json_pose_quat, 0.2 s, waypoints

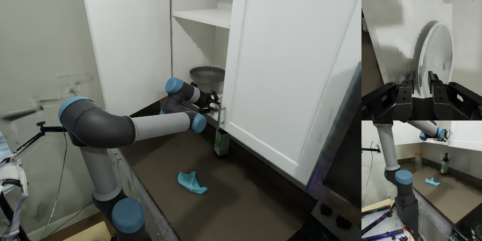R 583 160 496, 82 -14 -56, 54 -13 83, 22. Camera -162 -565 1054, 50 69 -53, 81 -58 0
{"arm": {"position": [0.583, 0.160, 0.496], "rotation": [0.355, 0.685, 0.557, 0.308], "gripper": 0.022}}

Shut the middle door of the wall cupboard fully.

{"arm": {"position": [0.564, 0.164, 0.508], "rotation": [0.355, 0.685, 0.556, 0.309]}}
